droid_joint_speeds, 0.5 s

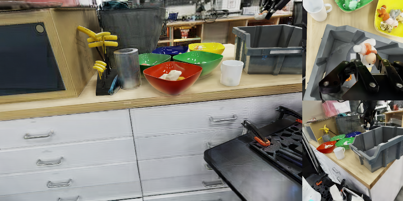R joints -10 -10 -27 -125 20 116 63, 454 -241 237, 24 32 -91, 93 -36 12, 35. Camera -103 572 305, 81 -33 -48, -42 -91 -7

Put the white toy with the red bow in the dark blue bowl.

[0.01, 0.01, -0.01, 0.00, 0.01, 0.00, 0.00, 1.00]
